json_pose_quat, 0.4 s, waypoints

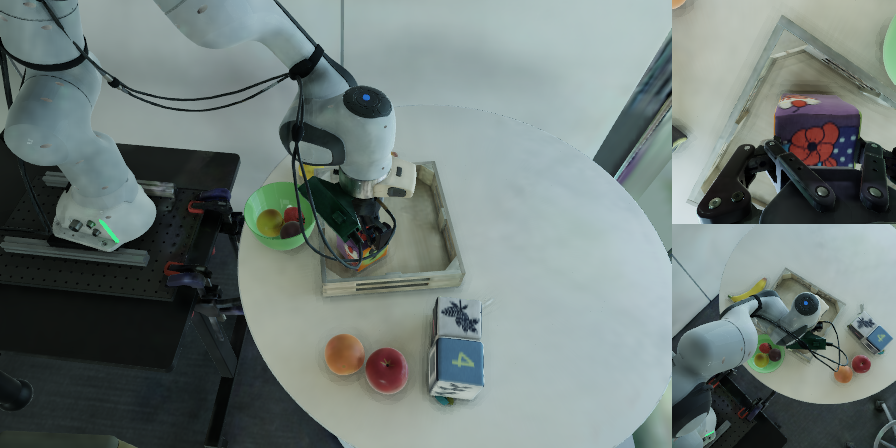R 544 -52 69, 1 -2 -100, -67 74 -2, 71. Camera 558 -606 872, -7 58 -81, 99 11 0
{"arm": {"position": [0.544, -0.052, 0.069], "rotation": [0.002, -0.357, 0.934, -0.012], "gripper": 0.071}}

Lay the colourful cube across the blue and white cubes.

{"arm": {"position": [0.537, -0.049, 0.130], "rotation": [-0.004, -0.361, 0.932, -0.002], "gripper": 0.030}}
